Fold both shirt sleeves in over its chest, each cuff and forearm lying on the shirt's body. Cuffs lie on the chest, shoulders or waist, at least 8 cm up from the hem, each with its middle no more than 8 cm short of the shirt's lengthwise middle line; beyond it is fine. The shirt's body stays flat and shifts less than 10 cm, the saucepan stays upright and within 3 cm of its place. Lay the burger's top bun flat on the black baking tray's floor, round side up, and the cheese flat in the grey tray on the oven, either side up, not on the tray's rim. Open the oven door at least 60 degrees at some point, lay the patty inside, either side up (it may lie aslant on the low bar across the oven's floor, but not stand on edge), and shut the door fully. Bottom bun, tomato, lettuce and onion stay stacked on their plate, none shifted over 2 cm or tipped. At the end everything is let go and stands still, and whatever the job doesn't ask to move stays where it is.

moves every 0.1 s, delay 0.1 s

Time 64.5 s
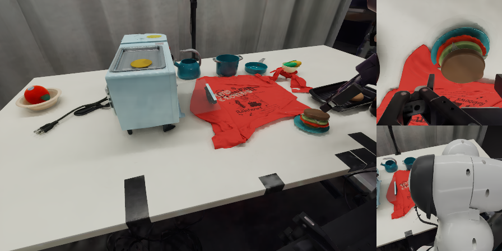C538 R605577367459589522432487428079e611430283

R500497500
R500497500
R500497500
R500498500
R499498499
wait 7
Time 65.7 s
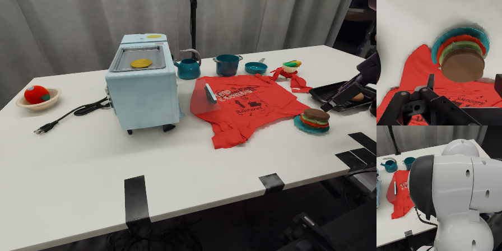C538 R605577366459588522432487428079e610430283

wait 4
R497506501
R495510502
R494514502
R494514503
R495516504
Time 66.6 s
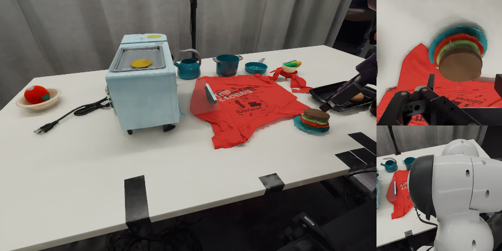C538 R604577366458588522431486429079e610430283

R496518505
R497518507
R497518508
R496519510
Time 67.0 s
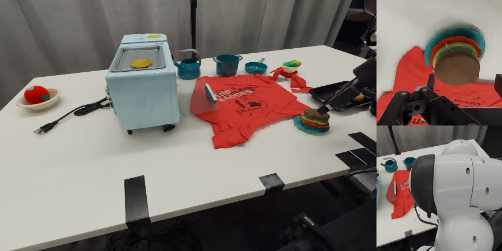C538 R602579365458588522432485429079e611430285

R497517510
R498515510
R499513510
R500511510
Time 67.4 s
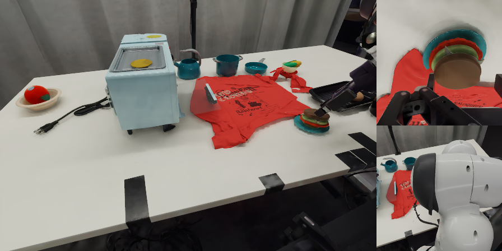C538 R602581365457588522432485429079e611431287

R500510509
R499509507
R499507505
R500504503
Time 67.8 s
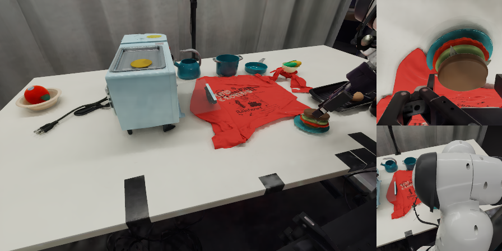C538 R601583367459588522432486428079e612433289

hold
hold
R501498499
R501498499
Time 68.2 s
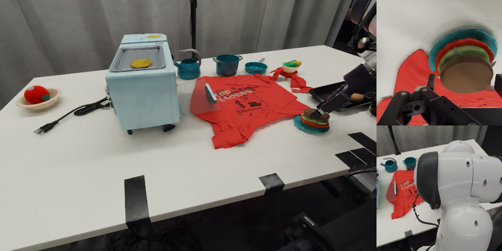C538 R601584368459588522432487428079e613433290

R501498498
R501498498
R501498498
R501498498
R501498498
R501498498
R501498498
R501498498
R501498498
R501498498
R500499498
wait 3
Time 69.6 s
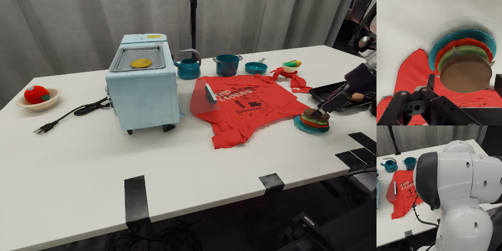C538 R602584368459589523432487428079e612433290

hold
R500500500500500501474
R500500500500500501474
R500500500500500501478
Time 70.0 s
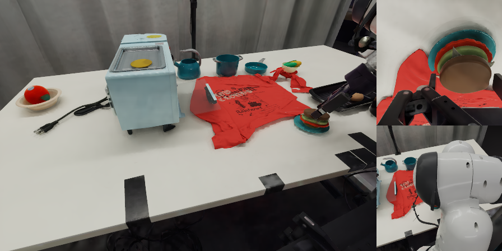C538 R602584368459589523432487428070e612433290

R499500500500499501488
R499501500500499501491
R499501500500499501491
R500501500500500500491
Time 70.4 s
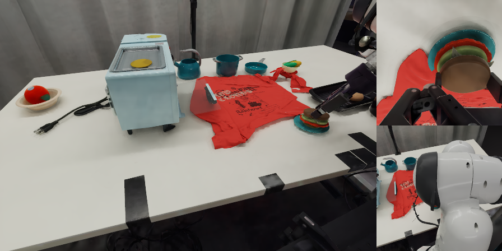C538 R602584368459588523432487428062e612433289

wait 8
R500489501
R500478501
R494457503500499500490
R488439505
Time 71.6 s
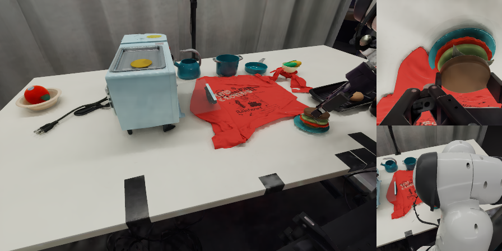C538 R602582368459588523432487428062e612432288

R476440507501493502490
R467448508502486503490
R471466504501487502490
R468480508501486502490
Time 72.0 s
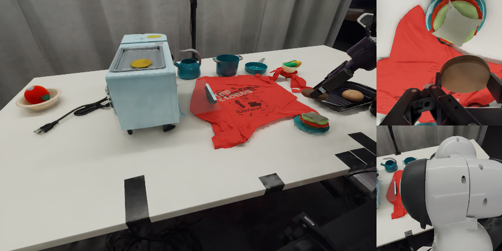C538 R595567372454586522440488421062e607428279

R464488513501485503490
R463491516502484503490
R460493520503482503490
R458494522503481504490
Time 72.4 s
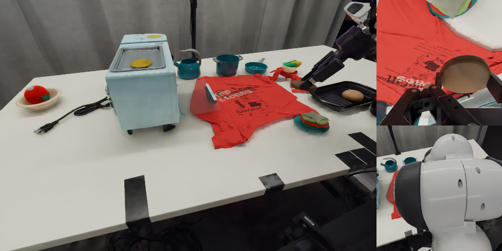C538 R586562375448584518452488413062e606427278

R461496522502482504490
R460497523503481504490
R459497525503481504490
R461498523503482503490
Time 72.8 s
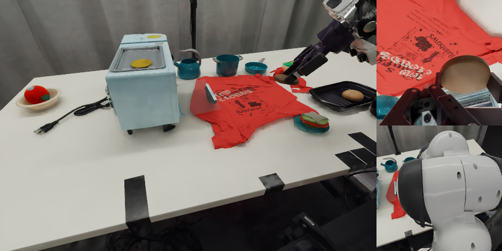C538 R574559380442581512468491406062e606429283

R458498523503481504490
R456498523503480504490
R460499521503482504490
R458501521503481504490
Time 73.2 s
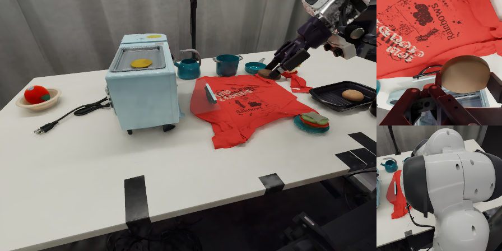C538 R562556385438578504486494401062e606432289

R456503521503480504490
R460504519503482504490
R457506519502485503490
R456507518501487503490
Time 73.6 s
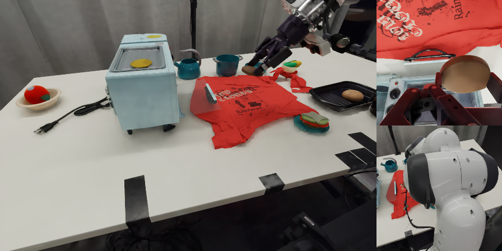C538 R551556390435575496503498400062e606437296

R454508516501489503490
R452509515500492502490
R451511514500495502490
R451513514499497501490
